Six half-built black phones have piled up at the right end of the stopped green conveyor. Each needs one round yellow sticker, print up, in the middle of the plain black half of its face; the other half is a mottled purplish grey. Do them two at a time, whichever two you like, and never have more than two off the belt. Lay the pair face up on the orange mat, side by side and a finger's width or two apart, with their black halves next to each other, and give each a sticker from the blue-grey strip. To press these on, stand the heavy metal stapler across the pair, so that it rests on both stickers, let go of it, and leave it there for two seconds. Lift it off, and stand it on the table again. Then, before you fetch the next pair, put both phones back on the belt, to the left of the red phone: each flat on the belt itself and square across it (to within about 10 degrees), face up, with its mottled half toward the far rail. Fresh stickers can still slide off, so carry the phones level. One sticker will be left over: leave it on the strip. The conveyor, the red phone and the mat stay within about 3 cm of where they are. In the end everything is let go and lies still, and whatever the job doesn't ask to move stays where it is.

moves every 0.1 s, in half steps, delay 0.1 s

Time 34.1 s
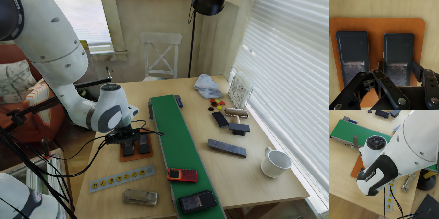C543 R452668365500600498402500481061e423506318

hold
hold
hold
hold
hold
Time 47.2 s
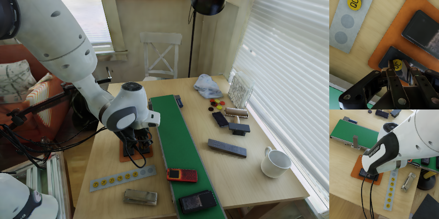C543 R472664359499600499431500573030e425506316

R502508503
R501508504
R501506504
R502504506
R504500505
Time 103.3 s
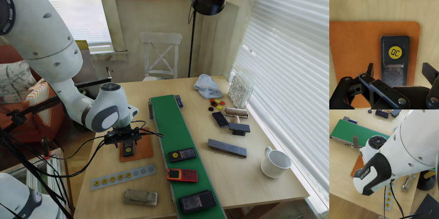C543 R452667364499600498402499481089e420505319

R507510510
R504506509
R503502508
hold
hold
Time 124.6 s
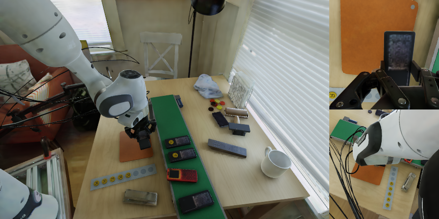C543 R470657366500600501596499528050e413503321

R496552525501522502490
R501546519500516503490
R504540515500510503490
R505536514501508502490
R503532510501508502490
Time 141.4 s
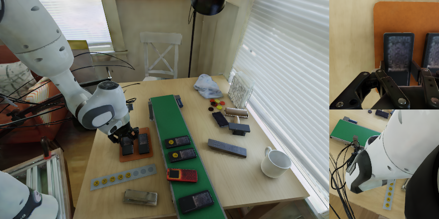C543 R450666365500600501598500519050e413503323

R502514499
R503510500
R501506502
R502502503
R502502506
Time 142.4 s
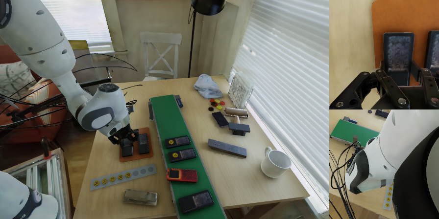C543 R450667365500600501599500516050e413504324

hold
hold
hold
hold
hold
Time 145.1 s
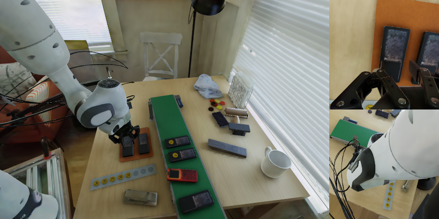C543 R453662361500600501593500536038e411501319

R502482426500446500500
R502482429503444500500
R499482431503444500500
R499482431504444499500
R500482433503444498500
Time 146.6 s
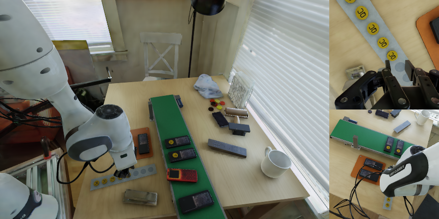C543 R459663328498600500532501595033e419498304

R492518496502484499500
R489516498502490499500
R484514502502494499500
R481514504
R479512505
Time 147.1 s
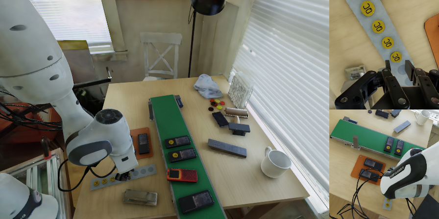C543 R459666327498600500527501596033e422500305

R482508506
R485504506
R488500507
R488498507
R489498506
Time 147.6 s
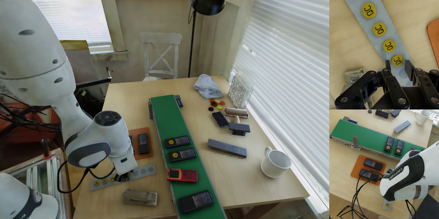C543 R457668327499600500525500597033e423501306

R492498503
R497498502
hold
hold
R502496499
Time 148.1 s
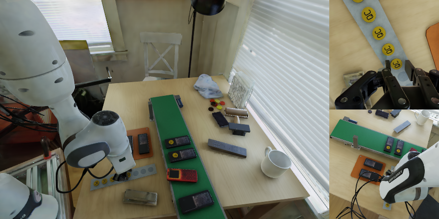C543 R456668328499600500525500597033e423501306

hold
hold
hold
hold
hold
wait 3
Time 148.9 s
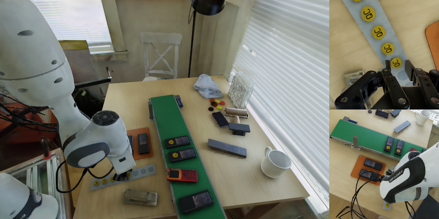C543 R457667328499600501526500597033e423501306

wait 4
R499506498
R499510498
R499514498
R499516498
R500516500
R500516500
R501516502
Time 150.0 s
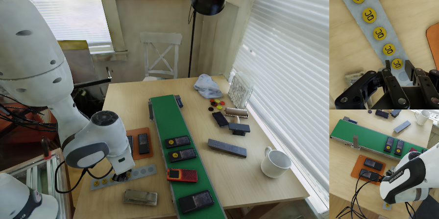C543 R456668327498600500526500597033e423501306

R501516502
R503516500
R503514500
R504514502
R504510502
R505508504500500500477
R507504502500500500477
R504502502498500501479
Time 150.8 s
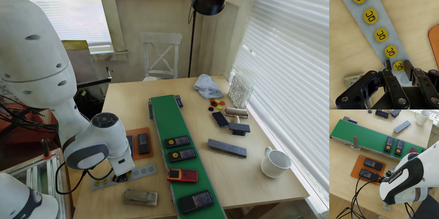C543 R456669327499600501526499597021e424502307

R500500500498500501489
R500500500498500501489
R499500498498500501489
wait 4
R499488498
R499476498
R499456498
R499436498
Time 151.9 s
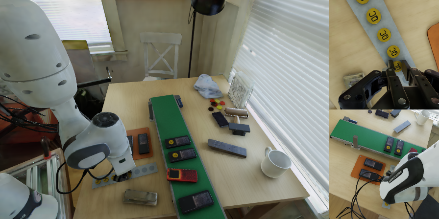C543 R456668327498600500525500597021e423501306

R507432512
R510436527
R517452550500498500490
R526468568
R524480567
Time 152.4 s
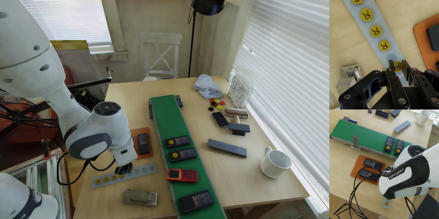C543 R459661333499600500524500597021e417498304

R528486574
R528494581500500503490
R533498588
R524502569
R523504568500500503490
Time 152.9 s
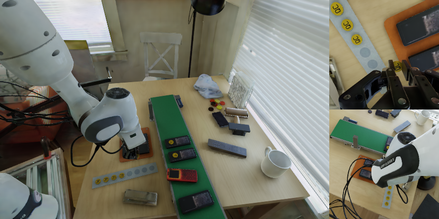C543 R466659347499600501523500597021e418499308

R522504563
R521502562
R518500554
R513508545
R509512536
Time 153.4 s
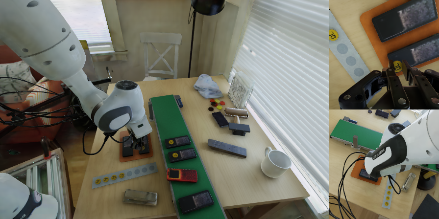C543 R470659357500600501522499597021e421502313

R504516529500500503490
R502514526
R501510522
R500510513
R497508502
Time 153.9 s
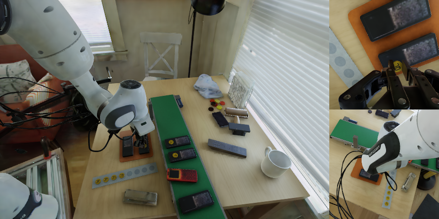C543 R471662361499600500522500598021e423504316

R495510496
R495508496
R496504498
R500500500
hold
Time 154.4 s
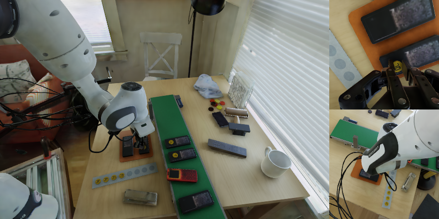C543 R470664360498600499522501598021e424505317

R501496502
R501496502
R501496502
R500496500
R497496500
R497496500
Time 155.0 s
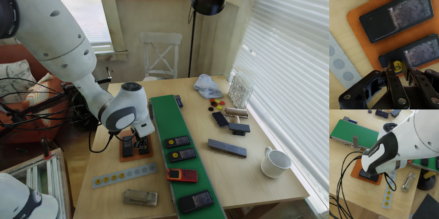C543 R471664360499600500523500597021e424505317

R496496498
R496496498
R496496498
R497496500
R497496500
R498496501
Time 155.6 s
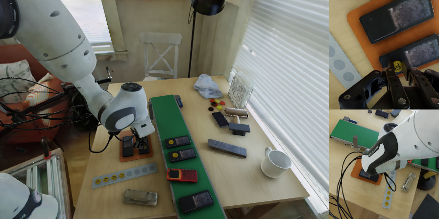C543 R471664360498600500523500597021e424505317

R500496500
hold
hold
hold
hold
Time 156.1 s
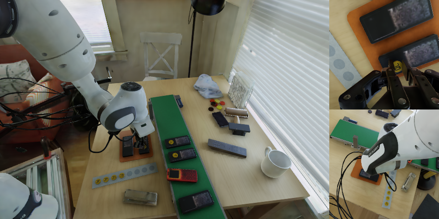C543 R471664360499600501522500598021e424505316

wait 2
R501504502
R502510503
R500510500
R499510498
R499510498
R500508500
R501508502500500500514
R501508502500500500512
R501508502500500500512
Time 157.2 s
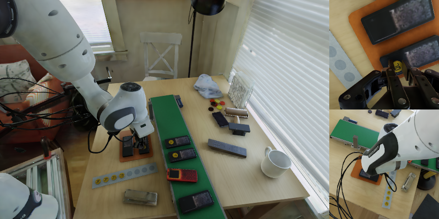C543 R470664360498600500522500598030e424505316

R501508502
R501506502
R501506502
R502504503
R502502503
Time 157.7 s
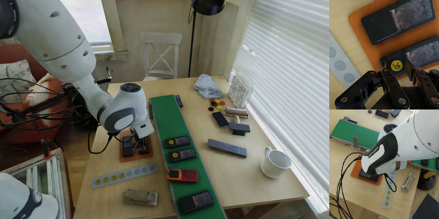C543 R470665360498600500522500598033e424505317

R502500503
R502500503
R502500503
R502488503
R501476502
R500460500
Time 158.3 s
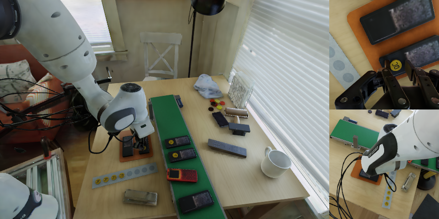C543 R471665360499600501522499598033e424505316

R498444497
R488448484
R479456471
R462468441
R447478418
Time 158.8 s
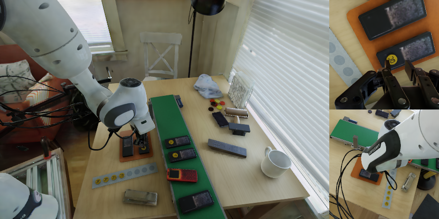C543 R471660360499600501522499597033e421503313

R439480404
R438480399
R445478412
R446478410
R445480409
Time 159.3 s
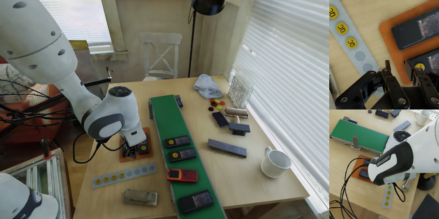C543 R462660345497600500522501597033e417499308

R451480417
R452492418
R458500427
R462508436
R470506450
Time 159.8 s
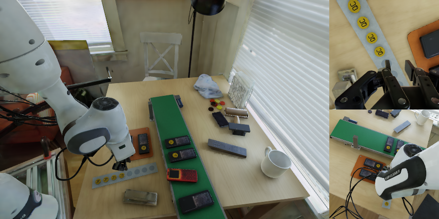C543 R454661332498600500522500597033e415497304

R477510459
R483512467
R486516471
R488518474
R491516477
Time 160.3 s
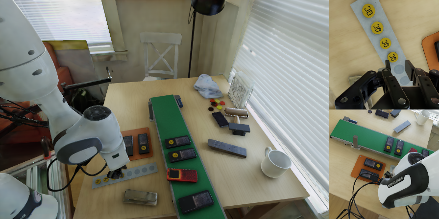C543 R451664328498600501522500597033e417497304

R487514482
R485514486
R483514490
R484510492
R487506492
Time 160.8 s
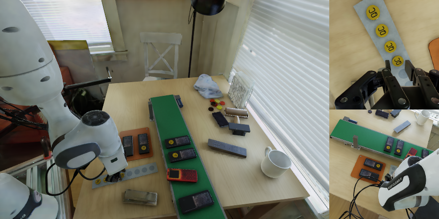C543 R450667326498600501522500597033e419499305

R491502494
R492500496
R492498496
R492498496
R492498496
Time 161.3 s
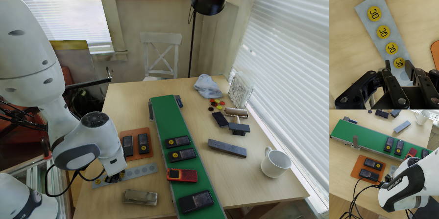C543 R449667326498600501522500597033e420500306

R495498496
R497498500
R500496500
R502496499
R502496499
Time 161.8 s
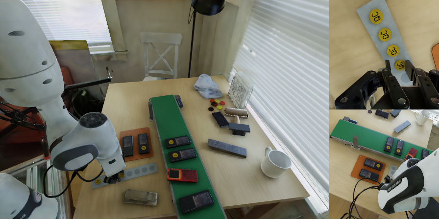C543 R448667326498600500522500598033e420500306

R502496499
hold
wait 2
R502498503
R503498508
R504500509
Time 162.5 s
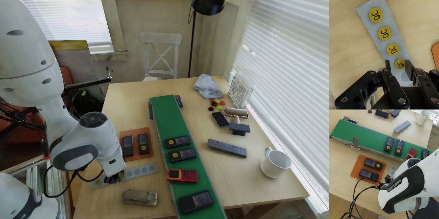C543 R449667326499600501522500598033e420499306

R505502514
R506502511
R504502509
R505504506
R504504505
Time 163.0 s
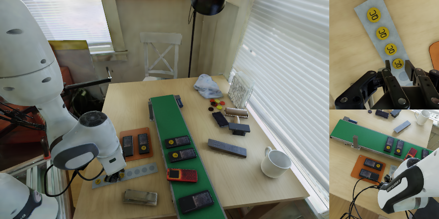C543 R449667327499600501521499598033e420499306

R504508505
R504512505
R504516505
R501520504
R501520504
R501518504
R502516506
R504516505
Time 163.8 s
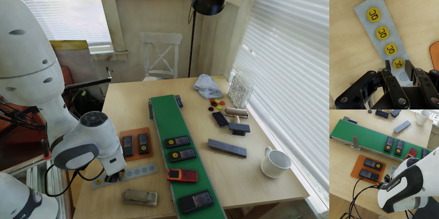C543 R449667326499600501521500598033e420500307

R502514506
R501512504
R498506504
R498502504
R497498502500500500477
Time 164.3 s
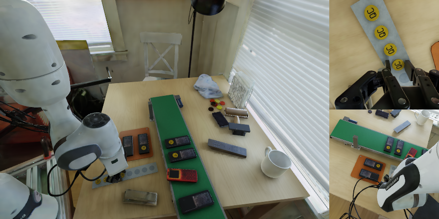C543 R450669327499600500522500598033e422501308

R498498501500500500477
R497500500500500500479
R496500498498500501489
R496500498498500501489
R496500498498500501489
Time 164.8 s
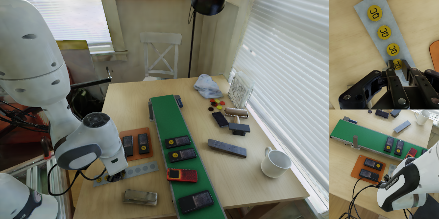C543 R450669328499600501522500597021e422501308

R496500498
R496500495
R496500495
R498500494
R498488494
R498476494
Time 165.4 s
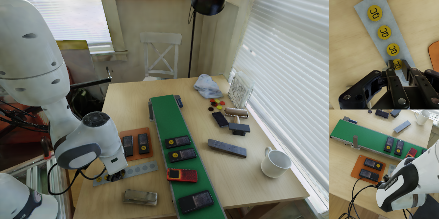C543 R449669328499600500522500597021e421501308

R498456494
R500438497
R505434514503498498490
R504436529503496498490
R503450555503494498490
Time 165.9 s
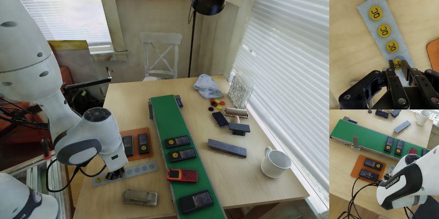C543 R450664329497600499522502598021e416498306

R505464574503492498490
R506476562503492498490
R511484572503492498490
R512488580502494499490
R513490582502494499490
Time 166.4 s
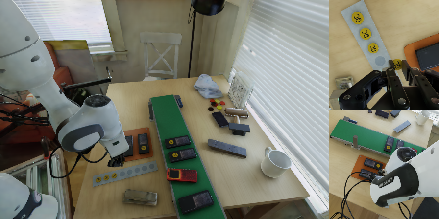C543 R450660340498600500517501598021e412496306

R513494585500494500490
R513498578500494500490
R511500569500494500490
R511500552
R511508542500496500490
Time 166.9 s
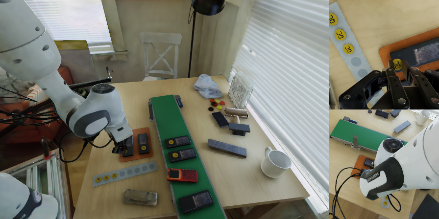C543 R450660353498600500514500599021e412498311

R509512533500496500490
R510514530
R509514526500496500490
R509510523
R508508514
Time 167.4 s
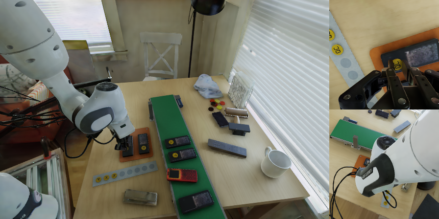C543 R451662357498600499512501599021e414500315

R506508505
R506508501
R507506500
R510504503
R511500504505498496490
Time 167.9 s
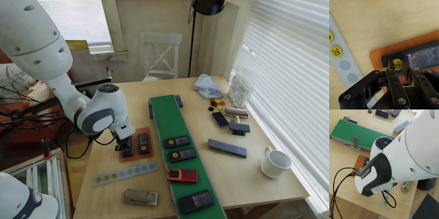C543 R450664356497600498512503599021e415501316

R512498506505498496490
R512496506505498496490
R512494506505498496490
R512494506505498496490
R511496504
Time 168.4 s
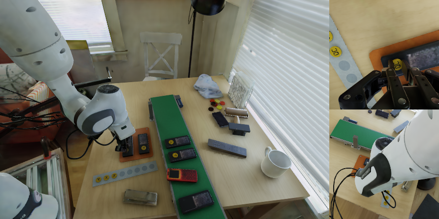C543 R451664356498600499512502599021e416501317

R506496501
hold
hold
hold
hold
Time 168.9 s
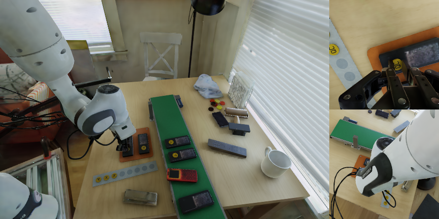C543 R452664357498600500512500599021e416501316

hold
hold
R504504499
R508508501
R504508499
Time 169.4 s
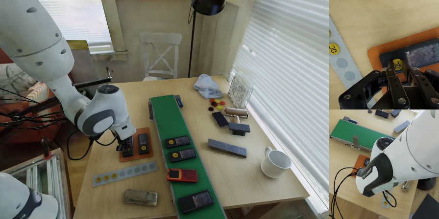C543 R452664357498600500511500599021e416501316

R502508499
R500506500
R498506501
R500506500500500500514
R500506500500500500512
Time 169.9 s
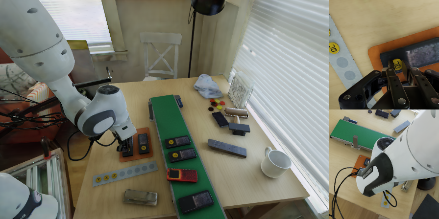C543 R452664356498600500511500599021e416502316

R500506500500500500512
R500506500
R501504502
hold
hold
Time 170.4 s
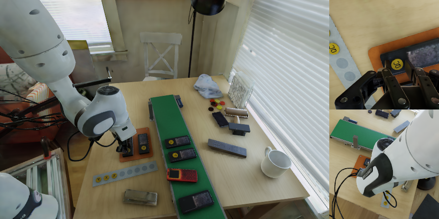C543 R452665356498600500511500599033e417502317

hold
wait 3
R501488502
R500476500
R499456498
R498438497
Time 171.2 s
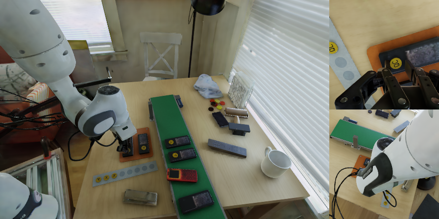C543 R453664357499600501511500599033e416501315

R501422482
R504412465
R510424436498500501527
R515440409498500501527
R512460412498500501524
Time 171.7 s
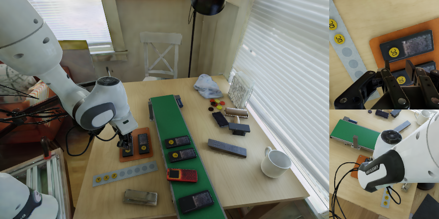C543 R456654353499600501511499599046e411497307

R513474406498500501514
R513482406
R515484402
R518486400
R521484400
